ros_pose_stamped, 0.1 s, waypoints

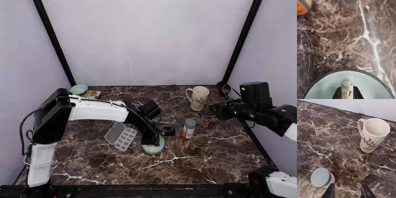R 278 -291 217, 76 31 -57, 37 -93 -1, 38. L 205 -38 55, -4 -46 -89, -100 8 0, 17. Camera -176 -1 655, 76 0 -65, 0 -100 -1
right_pose: {position: {x: 0.2776, y: -0.2913, z: 0.2170}, orientation: {x: -0.871, y: -0.163, z: -0.455, w: 0.090}}
right_gripper: {position: 0.0375}
left_pose: {position: {x: 0.2051, y: -0.0383, z: 0.0554}, orientation: {x: 0.657, y: -0.715, z: 0.163, w: 0.175}}
left_gripper: {position: 0.0170}

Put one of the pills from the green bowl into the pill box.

right_pose: {position: {x: 0.2776, y: -0.2912, z: 0.2172}, orientation: {x: -0.870, y: -0.163, z: -0.456, w: 0.090}}
right_gripper: {position: 0.0362}
left_pose: {position: {x: 0.2078, y: -0.0396, z: 0.0302}, orientation: {x: 0.666, y: -0.708, z: 0.156, w: 0.172}}
left_gripper: {position: 0.0165}
